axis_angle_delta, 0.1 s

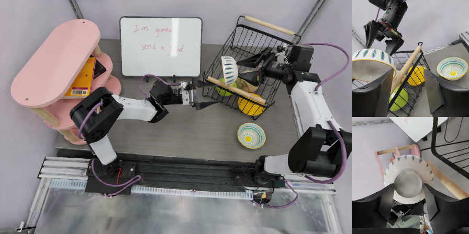R 348 -192 287, 59 73 -36, -20 -30 -93, 54. L 240 -95 266, 1 -98 22, -87 -12 -48, 51. Camera -187 28 887, 46 2 -89, 6 -100 0

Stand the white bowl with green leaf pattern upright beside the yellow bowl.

right position: -1.9 1.5 3.5; rotation: 0.45 -0.75 0.49 9.5; gripper: 1.3
left position: 1.0 0.9 1.2; rotation: -0.73 0.31 0.60 5.2; gripper: 5.2
